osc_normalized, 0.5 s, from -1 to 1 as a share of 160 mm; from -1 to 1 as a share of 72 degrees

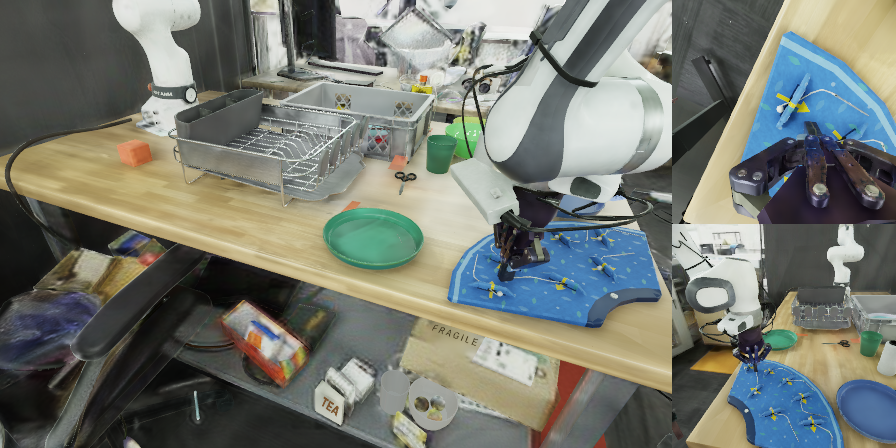R 474 68 26, 0 0 -100, 93 -37 0, 1. Camera 179 524 414, 75 -38 -54, -44 -90 2

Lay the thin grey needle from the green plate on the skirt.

[0.048, 0.021, 0.092, 0.002, 0.004, 0.058, 0.63]
